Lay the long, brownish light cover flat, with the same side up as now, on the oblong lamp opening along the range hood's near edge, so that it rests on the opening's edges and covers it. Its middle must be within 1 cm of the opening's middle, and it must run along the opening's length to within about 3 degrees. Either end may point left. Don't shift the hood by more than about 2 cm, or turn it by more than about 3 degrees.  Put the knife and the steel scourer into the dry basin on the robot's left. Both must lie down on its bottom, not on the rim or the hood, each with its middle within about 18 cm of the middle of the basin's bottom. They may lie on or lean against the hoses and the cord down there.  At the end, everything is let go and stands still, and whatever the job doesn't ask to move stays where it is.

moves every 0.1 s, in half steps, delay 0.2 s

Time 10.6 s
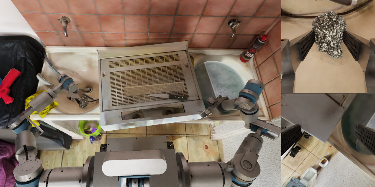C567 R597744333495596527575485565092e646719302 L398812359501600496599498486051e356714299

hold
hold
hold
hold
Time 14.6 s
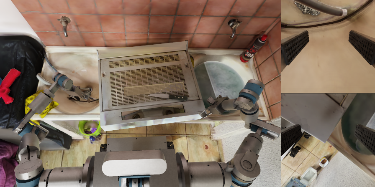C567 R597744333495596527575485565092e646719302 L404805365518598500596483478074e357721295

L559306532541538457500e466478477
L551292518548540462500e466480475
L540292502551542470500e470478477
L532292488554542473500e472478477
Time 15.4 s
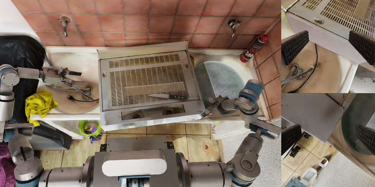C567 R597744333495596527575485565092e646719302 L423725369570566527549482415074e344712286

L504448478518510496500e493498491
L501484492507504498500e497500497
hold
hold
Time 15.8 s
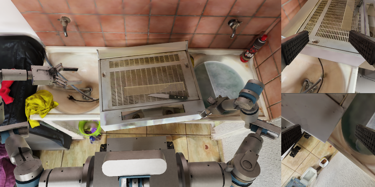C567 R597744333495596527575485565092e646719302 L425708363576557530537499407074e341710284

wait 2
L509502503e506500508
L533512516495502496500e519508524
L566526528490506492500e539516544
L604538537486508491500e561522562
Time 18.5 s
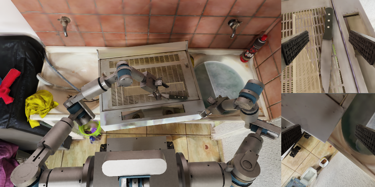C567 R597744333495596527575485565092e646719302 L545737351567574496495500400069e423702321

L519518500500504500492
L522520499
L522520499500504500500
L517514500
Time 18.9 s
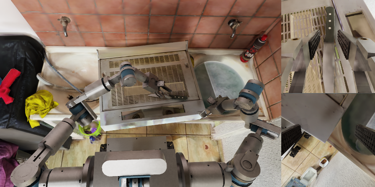C567 R597744333495596527575485565092e646719302 L549741351567574495492501400033e426702320

L515514499
L518520498
L513514498
L509508499
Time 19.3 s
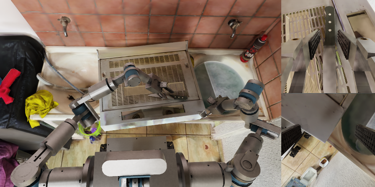C567 R597744333495596527575485565092e646719302 L553745351567574494490501400033e429702319

L507510498
L507508498
L506506500
L504504501
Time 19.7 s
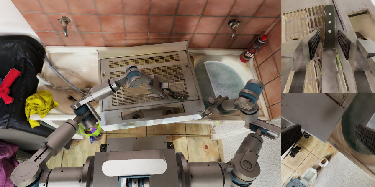C567 R597744333495596527575485565092e646719302 L555747351567574494490500400033e431703319

hold
L500500500500502500466
L500500500500502500466
L500500500500500500475
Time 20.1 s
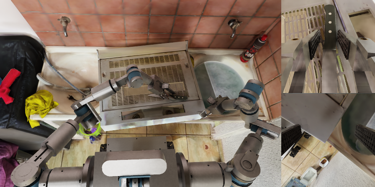C567 R597744333495596527575485565092e646719302 L555748351567574494490500401029e431703318

L500500500500500500475
L500500500500500500475
hold
hold
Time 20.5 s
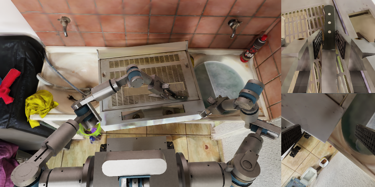C567 R597744333495596527575485565092e646719302 L555748351567574493490501401025e432703318

L500488500
L500476500
L494474500
L489474500
L489474502
L489474502
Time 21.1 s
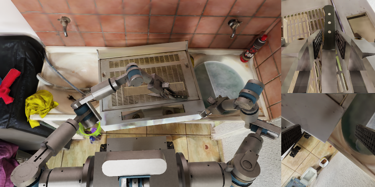C567 R597744333495596527575485565092e646719302 L555744350566574493489500401025e432701319

L487474502
L487474502
L489474502
L491480501
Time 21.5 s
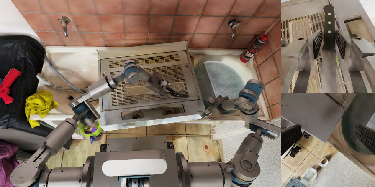C567 R597744333495596527575485565092e646719302 L552739351566574493489500401025e430699320

L496490501
hold
hold
hold
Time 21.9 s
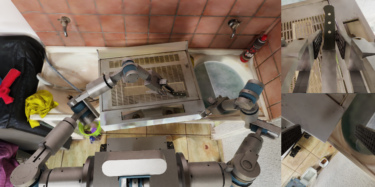C567 R597744333495596527575485565092e646719302 L550736351566574493489500401025e429697321

hold
L491502507498496499490e493502502
L462504529494488500490e471510504
L420506558489476500490e440518508
L379506582487464502490e408526507
L344508597485456501490e385528501
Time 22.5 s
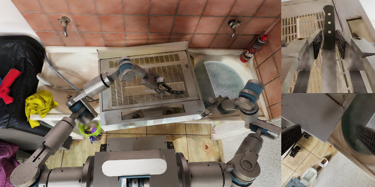C567 R597744333495596527575485565092e646719302 L545736355567574495496497400025e423699321

L314508603483448500490e365528492
L284504599485442501490e350526480
L265498586487440502490e343518465
L254492571489438502490e344508450
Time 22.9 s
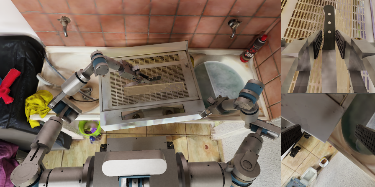C567 R597744333495596527575485565092e646719302 L510736375566574510532485406025e399704321

L255484550492440504490e350498440
L265478528496444505490e361488431
L284474510498448506490e380482427
L314472497498454506490e400476430
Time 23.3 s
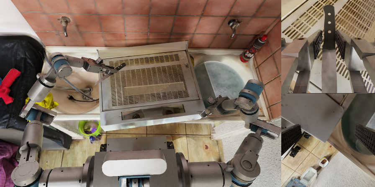C567 R597744333495596527575485565092e646719302 L459734388555577532569479431025e367705310

L349474488500462506490e422474438
L394478487502474505490e445480453
L437486492501484503490e468488470
L476496496500494500490e489496490
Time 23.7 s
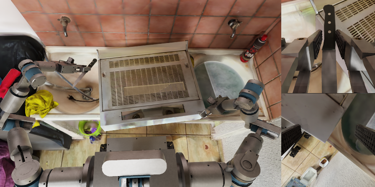C567 R597744333495596527575485565092e646719302 L423728387540579547588481457025e348701298

hold
hold
hold
hold
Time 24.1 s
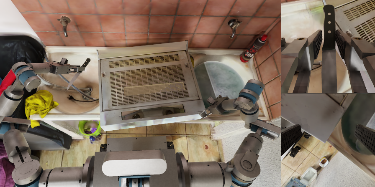C567 R597744333495596527575485565092e646719302 L418727386537579549590481461025e344700294

L500508506498496499490e503500503
L496528518494488498490e506506506
L490556533491478497490e512514508
L486586544487470495490e517520512
L484610550484462496490e522524514
L479632552484458496490e526530516
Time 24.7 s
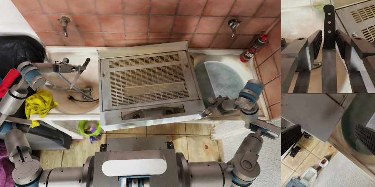C567 R597744333495596527575485565092e646719302 L416735392533581549594478474025e346702295

L474644548487458500490e529534515
L473656539489456502490e533536514
L475654527492460506490e535538515
L475650521495464507490e536536513
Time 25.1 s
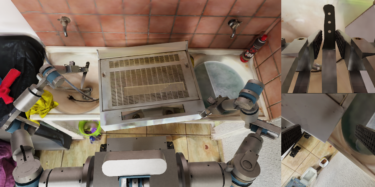C567 R597744333495596527575485565092e646719302 L412763402519585549596474508025e351708298

L483642513497468508490e536536511
L487626506499476508490e535534508
L494606500502482507490e530530504
L497586497502486505490e523526502
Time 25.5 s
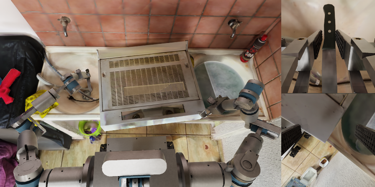C567 R597744333495596527575485565092e646719302 L407794407502587548591479535025e359716301

L499562496503492503490e517520500
L501536498e509512499
L501514498e504504501
hold
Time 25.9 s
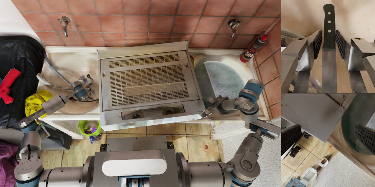C567 R597744333495596527575485565092e646719302 L407811406495587549588481543025e363721301

hold
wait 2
L499512502
L499524502
L502528501501498503490e522540485
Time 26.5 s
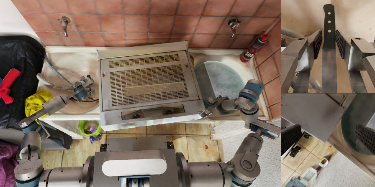C567 R597744333495596527575485565092e646719302 L406812406494587550588481543025e364722301

L503526499e526548480
L503526497
L500522500
L500514500e518530485
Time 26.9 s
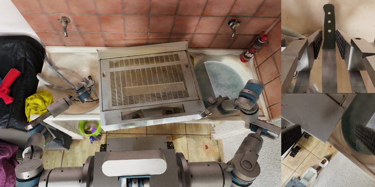C567 R597744333495596527575485565092e646719302 L407818406493586550588481544025e368728299

L500512500e522536480
L501518498
L503510499
hold
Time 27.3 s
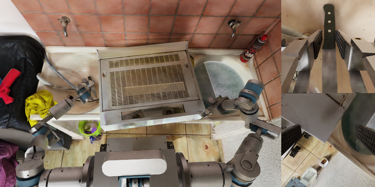C567 R597744333495596527575485565092e646719302 L407821406493586550588482544025e371733296

Le506510494
L500500500500500500521e506510494
L500502500500500500521
L498500499500500500519
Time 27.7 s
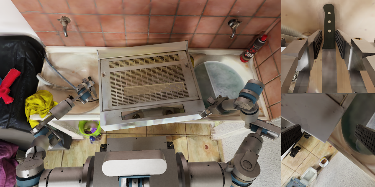C567 R597744333495596527575485565092e646719302 L406822406493586550588482544025e372734296

L498500499500500500505
hold
hold
hold
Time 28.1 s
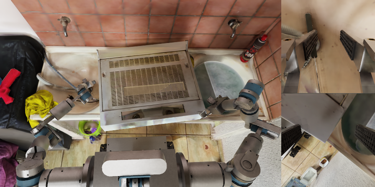C567 R597744333495596527575485565092e646719302 L406822406493586550588482544043e372734296

L501488498
L502476494
L500472494
L498472493
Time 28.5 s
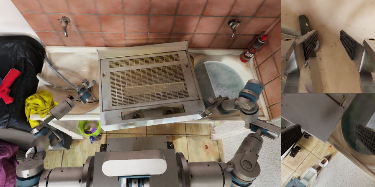C567 R597744333495596527575485565092e646719302 L407821406493586550588482544043e372734295

L500472494e498506493
L499484497e505510493
hold
hold
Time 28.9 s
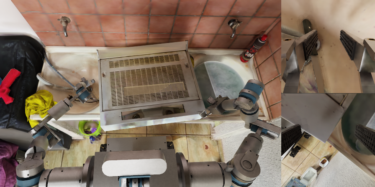C567 R597744333495596527575485565092e646719302 L406815405493586550588482544043e370734295

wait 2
L501482504e498494506
L502430513498506499500e496480518
L503366520496514501500e492460529
L512318515496522501500e490444539
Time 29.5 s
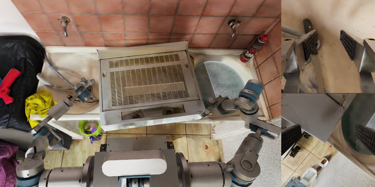C567 R597744333495596527575485565092e646719302 L407811405493587550589482543043e370733296

L522282499498534499500e487432542
L525270477500542500500e486426540
L524278456501548504500e489426536
L521312442502548507500e493434531
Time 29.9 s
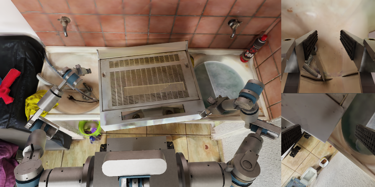C567 R597744333495596527575485565092e646719302 L410772406503588548596484523043e368722303

L515350446506540506500e493446521
L507410464504524506500e494466511
L501468485501508503500e498486506
L501494498
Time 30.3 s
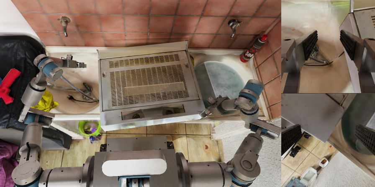C567 R597744333495596527575485565092e646719302 L414735395514587547599489491043e366709308

hold
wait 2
L513502498500506500500e505500504
L554508498497520501500e524498515
L604514495494536504500e551492531
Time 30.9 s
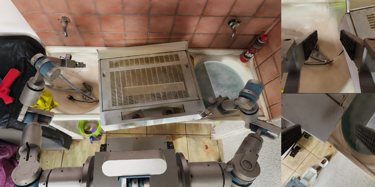C567 R597744333495596527575485565092e646719302 L414733394515587547599490488043e367708310

L654514485492554506500e576486542
L687512471494566506500e596480545
L709506456496574505500e610476544
L716500437497580508500e620466539
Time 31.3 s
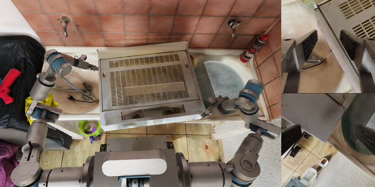C567 R597744333495596527575485565092e646719302 L439736391525590536590493457043e379706315

L709494422499580508500e623458531
L692490414502576507500e618456521
L667488413502570505500e609456511
L635488419504558506500e592460503
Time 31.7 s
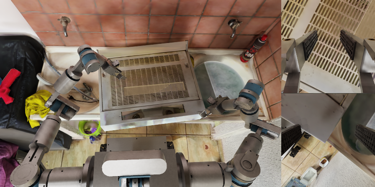C567 R597744333495596527575485565092e646719302 L482736378535592517551496414043e403699323

L598490435504542506500e571468498
L557492461501526503500e541480498
L521496484500510500500e515492499
L503500497
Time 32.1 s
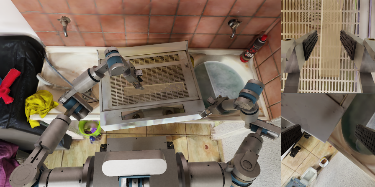C567 R597744333495596527575485565092e646719302 L508735363535593505514500401043e420692323

hold
hold
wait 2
L504510499500498500530
L510522501500498500530
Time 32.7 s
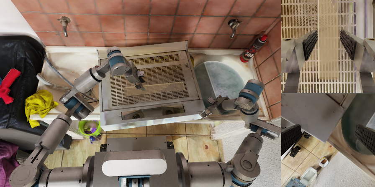C567 R597744333495596527575485565092e646719302 L509734362535593504512500401043e422691323

L513526500500500500519
L513526500
L513526500
L511526500
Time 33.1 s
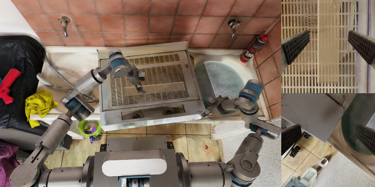C567 R597744333495596527575485565092e646719302 L510738362536593505513500401071e422693323

L511526500
L510524501
L512524502
L510524501
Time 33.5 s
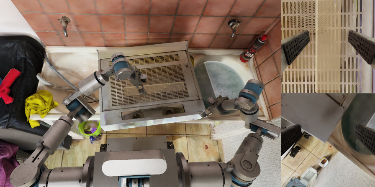C567 R597744333495596527575485565092e646719302 L513744362536593505513500401071e423696322

L508520501
L506516500
L504510499500498500496
L502508501
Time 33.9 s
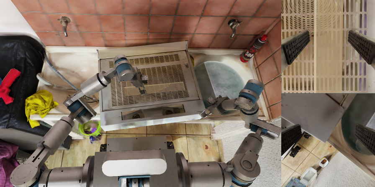C567 R597744333495596527575485565092e646719302 L515748363536593505513500401071e424698322

L502504501
hold
L500500500500502500460
L500500500500502500460
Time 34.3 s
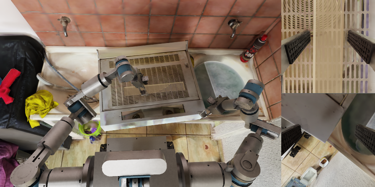C567 R597744333495596527575485565092e646719302 L515750363536593505514500401069e424699321

L502500501500500500460
L500500500500500500460
L500500500500500500460
hold
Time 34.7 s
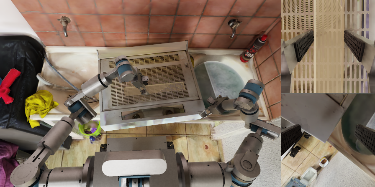C567 R597744333495596527575485565092e646719302 L515750363536593505513500401057e424698321

hold
L500488500
L500476500
L500470500
L500484500
L498486493
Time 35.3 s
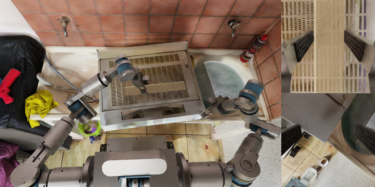C567 R597744333495596527575485565092e646719302 L515747363536593505513500401057e425697322

L497480486
L497476484
L497476486
L497482490
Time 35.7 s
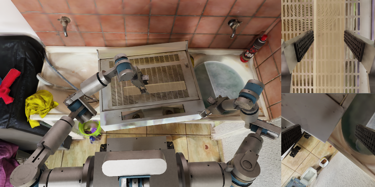C567 R597744333495596527575485565092e646719302 L515743360535593505513500401057e425695322

L498492495
hold
hold
hold
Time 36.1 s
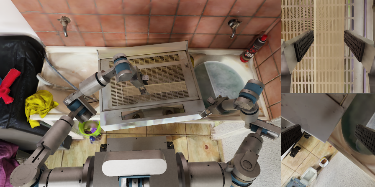C567 R597744333495596527575485565092e646719302 L515740359535593505513500401057e425694322

L501502492e503502499
L503506469501500503490e499514497
L503510439e498528495
L501514415e492540493
L495516401500498500490e491546490
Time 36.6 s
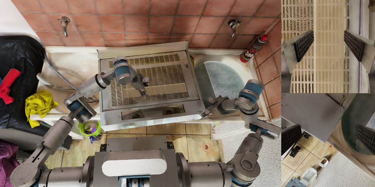C567 R597744333495596527575485565092e646719302 L515740354535594505514500401057e424697322

L490516397e491548488
L486514402e494544487
L487510419e493534489
L490506450499502497490e494522494
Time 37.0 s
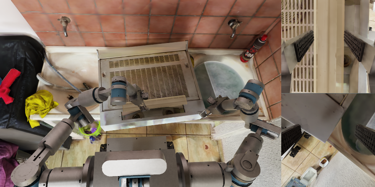C567 R597744333495596527575485565092e646719302 L514743333535594506515501401057e423705320

L497502484e497510497
hold
hold
hold
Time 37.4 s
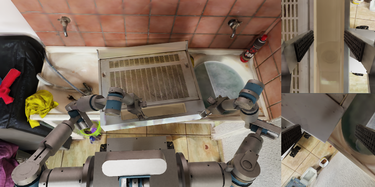C567 R597744333495596527575485565092e646719302 L512744324536593505514500401057e422710319

hold
L500504500
L500506500
L500506500500498500490
L500506500
L501504498
L501504498
